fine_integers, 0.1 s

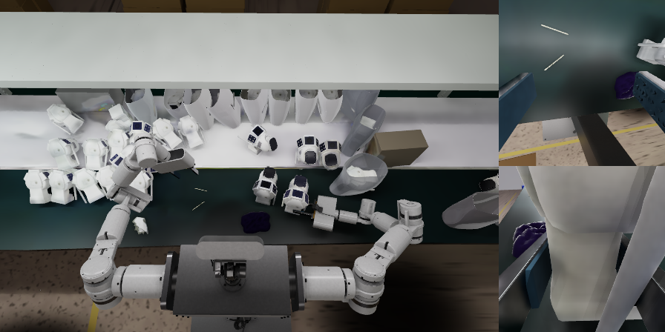R 393 -272 88, 26 95 -16, 96 -26 0, 40. L 456 227 310, 9 -27 -96, 7 -96 28, 76. Camera -108 -45 1406, 48 0 -88, 1 -100 0
39280,-27246,8768,-15383,-11694,-13030,3972,45573,22652,30969,28564,1260,1200,7554

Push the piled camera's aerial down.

39741,-27479,6858,-15408,-11555,-13058,2340,45566,22638,30970,28558,1264,1194,7552
